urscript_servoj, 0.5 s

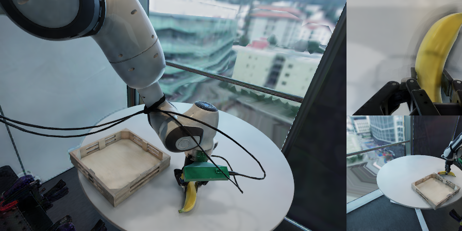R joints -22 48 -3 -104 4 152 -70, 575 -266 19, 1 0 -100, -69 72 0, 33. Camera 112 -476 587, 72 50 -47, 61 -79 9
servoj([-0.3804, 0.8418, -0.0549, -1.8100, 0.0776, 2.6532, -1.2297])
rq_move(156)

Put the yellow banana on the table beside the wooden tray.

servoj([-0.3768, 0.8402, -0.0576, -1.8094, 0.0766, 2.6382, -1.2267])
rq_move(54)
